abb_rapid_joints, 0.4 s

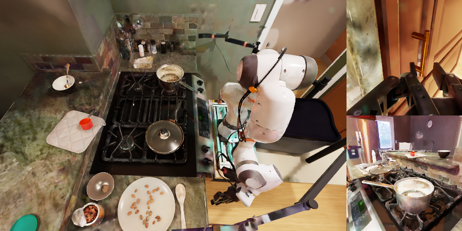R joints 68 14 16 -147 -96 141 74, 131 448 -62, 60 24 -76, -78 -2 -62, 30. Camera 335 584 878, 3 -57 -82, -100 -6 0
MoveAbsJ [67.6,14.1,15.9,-146.6,-95.6,141.2,74.0], vmax, fine, tool0;
g_MoveTo 29.8;

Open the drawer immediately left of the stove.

MoveAbsJ [67.8,28.5,14.1,-135.7,-93.6,135.5,71.6], vmax, fine, tool0;
g_MoveTo 29.9;
